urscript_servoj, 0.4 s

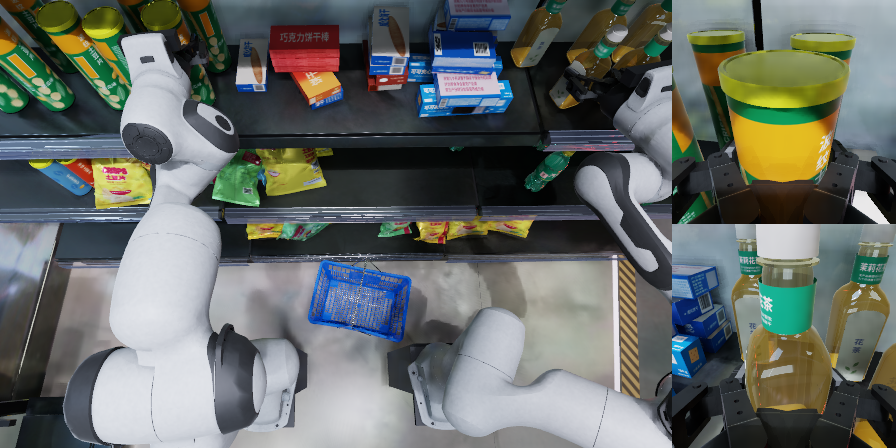R joints 61 -62 -75 -125 -48 164 -56, 599 -500 512, 92 19 -34, 21 -98 0, 56. L joints 8 -18 -5 -130 -45 186 -3, 619 362 582, 94 13 -31, 14 -99 0, 64. Camera 0 45 1150, 36 0 -93, -1 -100 0
servoj([1.0689, -1.0898, -1.3104, -2.1834, -0.8457, 2.8680, -0.9857]) # right
rq_move(87) # right
servoj([0.1451, -0.3147, -0.0895, -2.2706, -0.7933, 3.2381, -0.0452]) # left
rq_move(64) # left

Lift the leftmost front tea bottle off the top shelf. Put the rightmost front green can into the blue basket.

servoj([1.0675, -1.0937, -1.2896, -2.1721, -0.8369, 2.8421, -0.9878]) # right
rq_move(194) # right
servoj([0.2655, -0.3616, -0.1759, -2.2593, -0.7554, 3.1588, -0.1015]) # left
rq_move(166) # left
